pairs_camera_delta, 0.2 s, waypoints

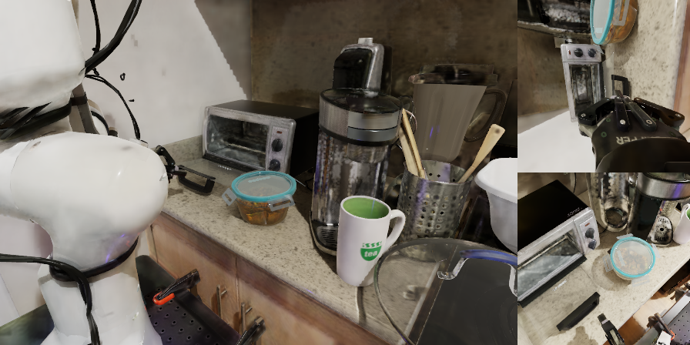R -216 1 811, 72 12 68, -28 95 13, 0. Camera 410, -1 -92 -39

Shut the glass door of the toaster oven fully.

position x=-10 y=-7 z=+17 rotation rx=-1.6 ry=-7.6 rz=-0.3
